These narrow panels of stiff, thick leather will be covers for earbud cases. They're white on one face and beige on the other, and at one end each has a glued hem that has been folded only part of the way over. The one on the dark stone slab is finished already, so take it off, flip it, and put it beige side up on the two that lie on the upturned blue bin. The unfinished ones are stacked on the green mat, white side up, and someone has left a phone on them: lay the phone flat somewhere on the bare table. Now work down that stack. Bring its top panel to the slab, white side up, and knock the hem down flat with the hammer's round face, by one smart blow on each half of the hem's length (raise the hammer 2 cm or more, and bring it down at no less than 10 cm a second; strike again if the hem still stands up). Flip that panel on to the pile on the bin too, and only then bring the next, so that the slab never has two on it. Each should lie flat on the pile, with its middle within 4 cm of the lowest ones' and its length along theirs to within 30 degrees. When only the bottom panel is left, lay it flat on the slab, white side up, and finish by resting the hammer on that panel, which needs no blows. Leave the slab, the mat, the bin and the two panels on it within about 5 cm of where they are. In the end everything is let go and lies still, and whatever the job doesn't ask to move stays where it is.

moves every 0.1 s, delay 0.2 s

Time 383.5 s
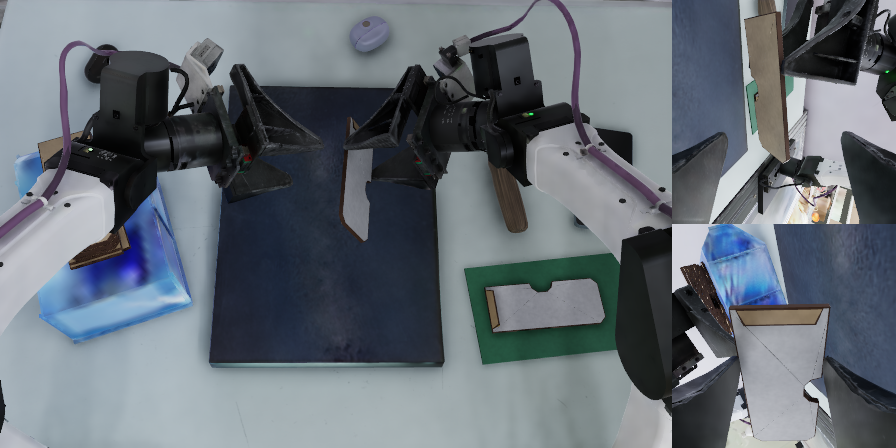C567 R501687357417549526546587482062 L485674346584540537541409506084

R489431494516495528490 L508479488502503480500
R492434493516495526490 L508479489502503482500
R493434493516495524490 L507480490503503484500
R494437492516494522490 L506484490502503485500
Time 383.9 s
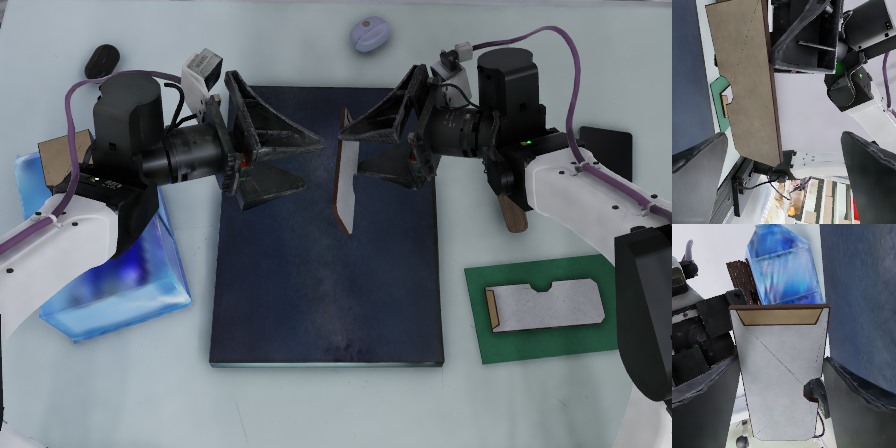C567 R498682357410532530528594482062 L487671343590524537524403505084

R495442491515494521490 L506488490501503486500
R495446490515494519490 L506491490500503487500
R496453489514494518490 L507495490499503488500
R497461489512494513490 L507500492499503492500
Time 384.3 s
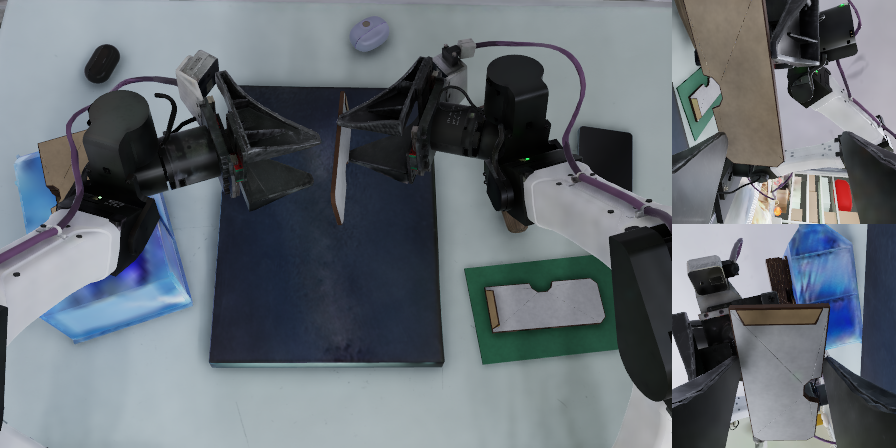C567 R497675358407517532513598486062 L488665342592511537511401503084

R498467490511495510490 L506505494498503495500
R499470490511495507490 L505506496498502498500
R499471490511495506490 L504508497497502499500
R499473490510495505490 L504511497497502500500
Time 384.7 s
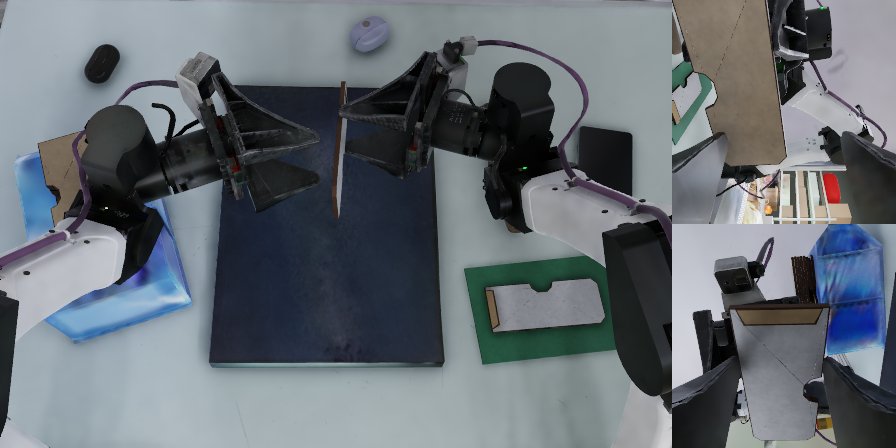C567 R496671358406507533504599488062 L489662341593503536503400501084

R499475490510495504490 L504512497497502500500
R500477490509495504490 L503511497497501500500
R500480492508496503490 L502508498
R500483494507498502490 L501503499
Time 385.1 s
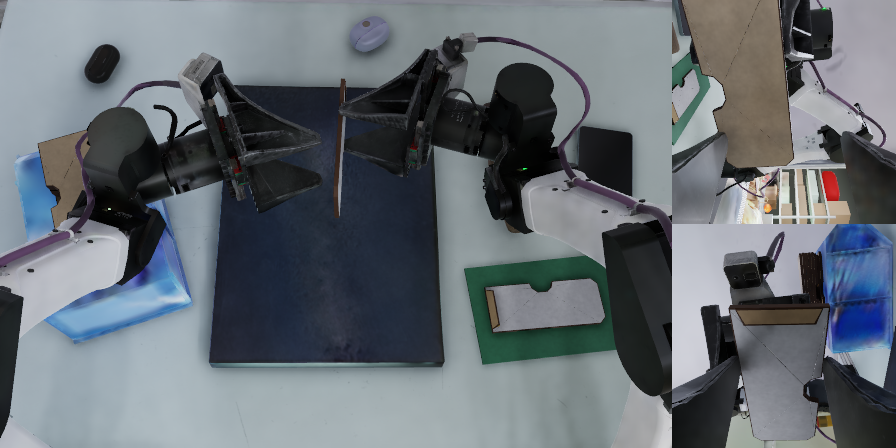C567 R496669357405504531502600491062 L489663340594502535502400502084

R501486497505499501490
R501489498503500501490
R500493500
R500497501
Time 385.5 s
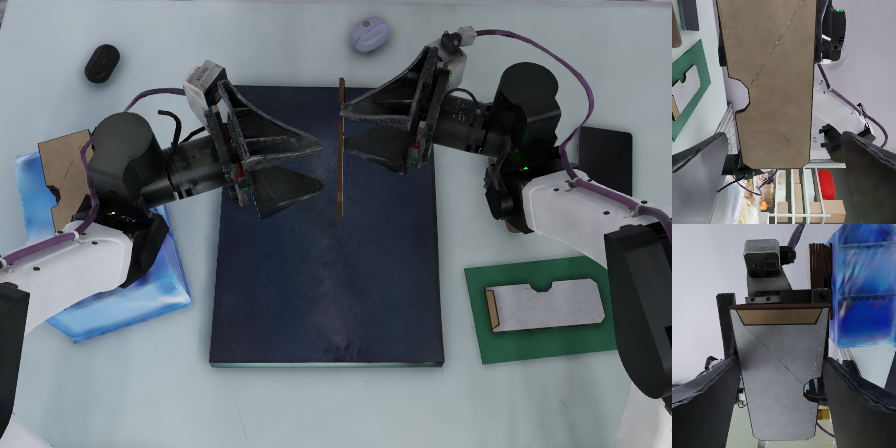C567 R496666355404501528500600496062 L490664339594503534502400503084

R500501502
R500502502
R500502502
R500502502
R500502501
R500502501
R500502501
R500502501
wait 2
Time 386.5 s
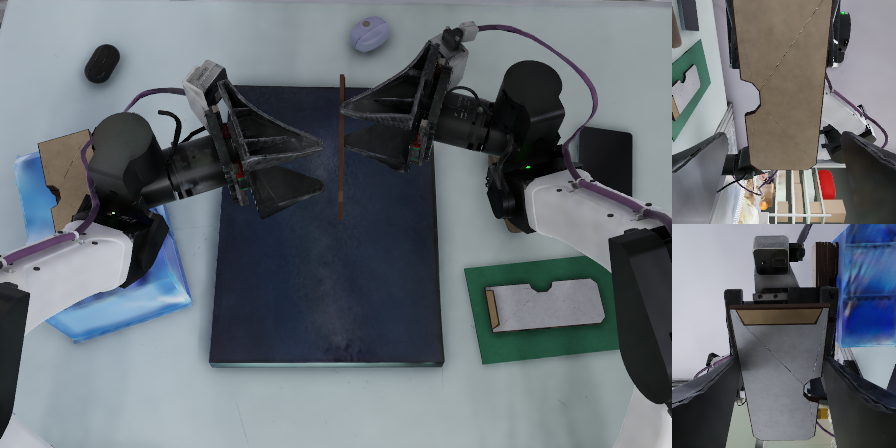C567 R496664355404500528499600498062 L490664339594503534502400503084

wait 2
L505500498
L509500497
L512500496
L508500499
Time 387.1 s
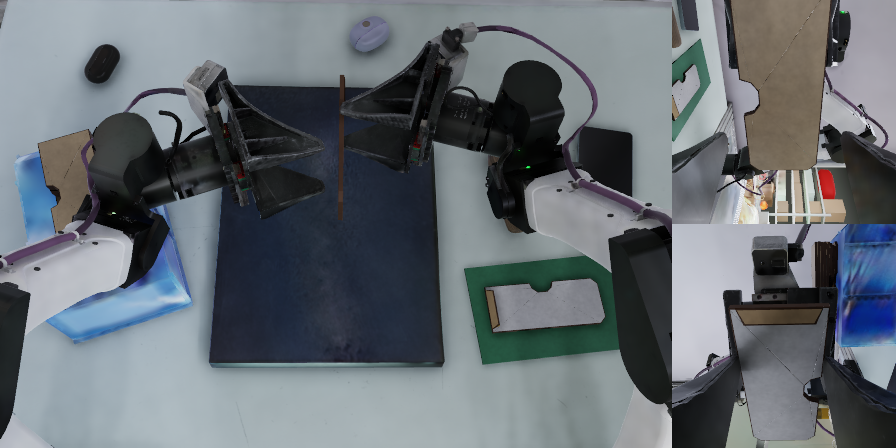C567 R496664355404500528499600497062 L490664339594503534502400503084

L505500501
L505500502
L507500501
L509500500
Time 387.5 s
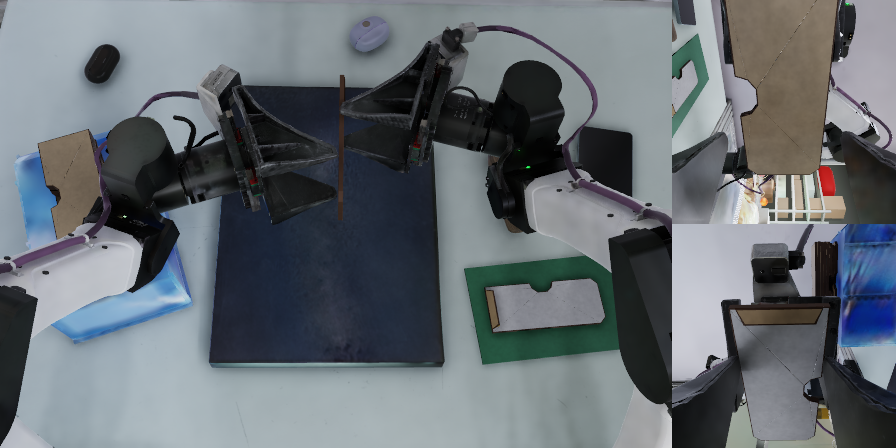C567 R496664355404500528499600497062 L493664337594503533502400503084

L507500500
L503499502
L501498503
L499498503
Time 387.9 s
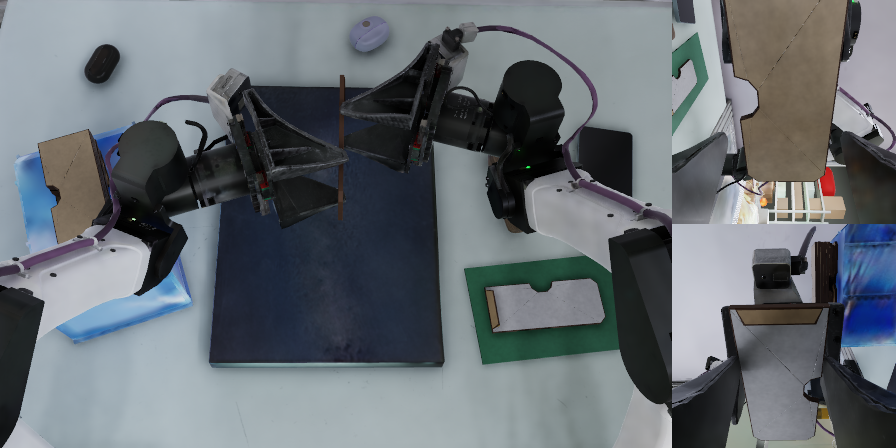C567 R496664355404500528499600497062 L496665336594503533502400504084

L499498503
L499498503
L499498503
L500498502500499500488
L500498502500500500488
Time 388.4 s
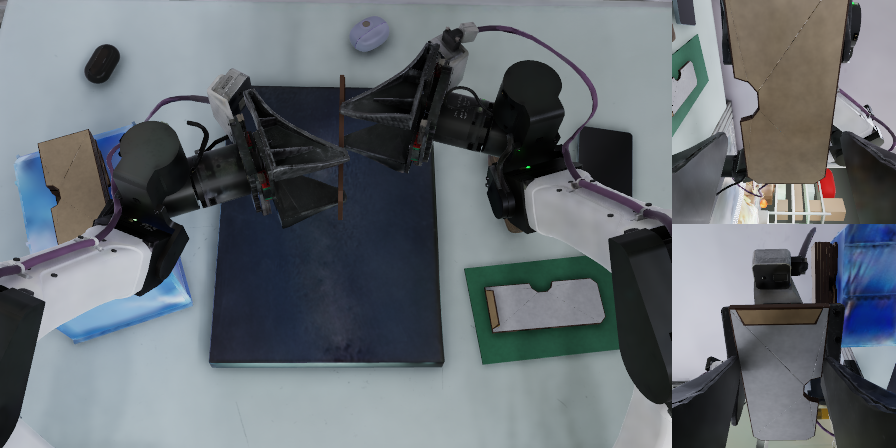C567 R496664355404500528499600497062 L496665337594503533502400504084

L500498502500500500482
L500498501500500500490
L500499501500500500480
L500499501500500500486
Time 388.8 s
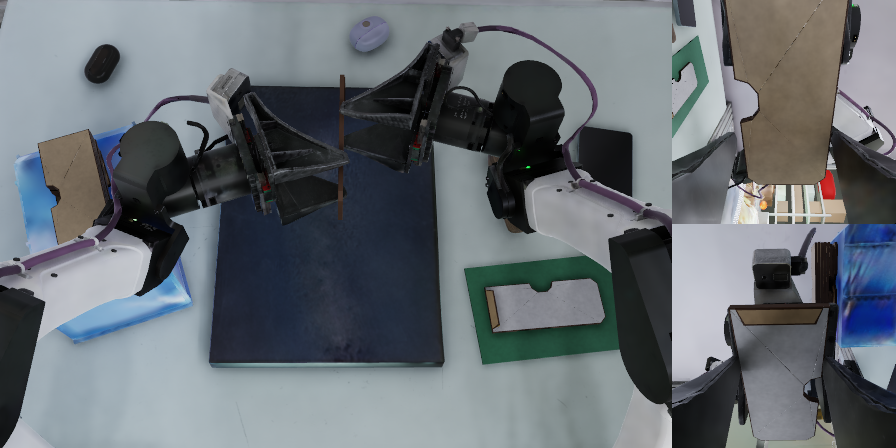C567 R496664355404500528499600497062 L496665337594503534502400504068

L500499501500500500489
L500499501500500500489
L500499501500500500489
hold
R500500500501500500523
R500500500501500500523
